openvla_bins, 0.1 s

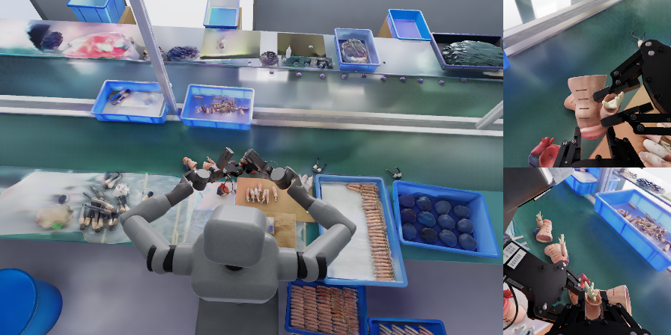R -38 -28 1377, -66 -29 69, 60 -76 25, 19. L -56 -1 1424, 69 -20 70, 63 64 -44, 33. Camera 1328, 2 -49 -87

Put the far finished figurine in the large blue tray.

129 129 127 128 128 128 0 128 128 128 129 128 128 0
